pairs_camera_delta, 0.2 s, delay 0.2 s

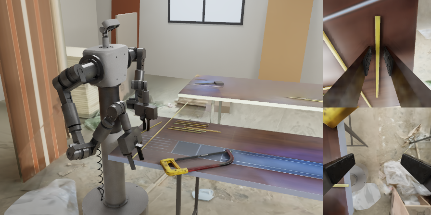R -127 290 1560, 25 94 23, -35 31 -88, 94. L -107 147 2079, 0 94 34, -82 -19 54, 24. Camera 867, 0 -94 -34

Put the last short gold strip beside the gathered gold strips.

R: rotation rx=+0.0 ry=+0.1 rz=+0.0 grip=-1 | L: position x=+0 y=+3 z=+0 rotation rx=-0.3 ry=+0.0 rz=+0.2
